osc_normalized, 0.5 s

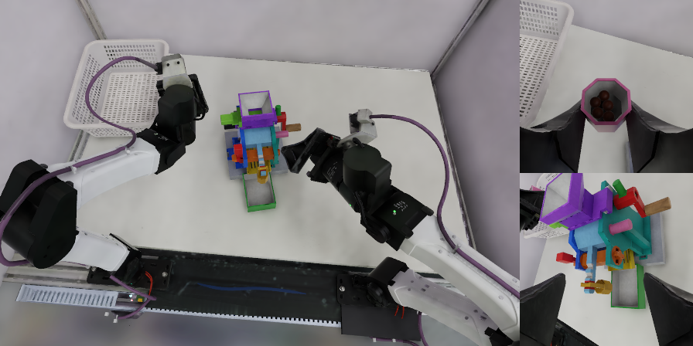R 248 -88 230, 83 47 -31, 21 -77 -60, 85. L 418 197 206, 96 19 -19, 22 -97 15, 40. Camera -122 -14 829, 46 2 -89, 7 -100 1

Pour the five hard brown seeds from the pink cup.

[0.000, 0.000, 0.000, 0.000, 0.000, 0.000, -1.00, -0.282, -0.198, 0.615, -0.168, 0.065, -0.084, 1.00]
